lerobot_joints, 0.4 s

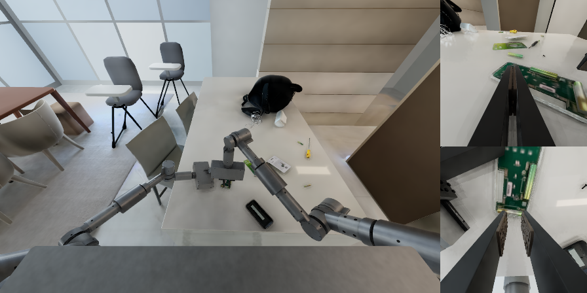R joints 142 -119 -89 -61 2 102 40, 492 -30 40, 0 1 -100, -10 -100 -1, 18. L joints 58 112 -79 -52 -91 42 94, 575 -14 18, 26 -93 -27, -96 -27 1, 0. Torso joints 397. Base. Camera 84 1 718, 71 0 -70, 0 -100 0
{"right_j1.pos": 141.9, "right_j2.pos": -119.3, "right_j3.pos": -89.0, "right_j4.pos": -60.9, "right_j5.pos": 2.0, "right_j6.pos": 102.1, "right_j7.pos": 39.6, "right_grip.pos": 23, "left_j1.pos": 58.3, "left_j2.pos": 111.9, "left_j3.pos": -79.4, "left_j4.pos": -52.3, "left_j5.pos": -90.7, "left_j6.pos": 42.0, "left_j7.pos": 94.0, "left_grip.pos": 0, "t1.pos": 396.9, "forward.pos": 0.0, "left.pos": 0.0, "turn_left.pos": 0.0}

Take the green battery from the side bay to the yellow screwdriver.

{"right_j1.pos": 145.9, "right_j2.pos": -111.6, "right_j3.pos": -93.7, "right_j4.pos": -57.0, "right_j5.pos": 12.0, "right_j6.pos": 101.1, "right_j7.pos": 48.9, "right_grip.pos": 24, "left_j1.pos": 58.6, "left_j2.pos": 111.7, "left_j3.pos": -78.8, "left_j4.pos": -52.8, "left_j5.pos": -89.9, "left_j6.pos": 41.3, "left_j7.pos": 92.9, "left_grip.pos": 0, "t1.pos": 396.9, "forward.pos": 0.0, "left.pos": 0.0, "turn_left.pos": 0.0}
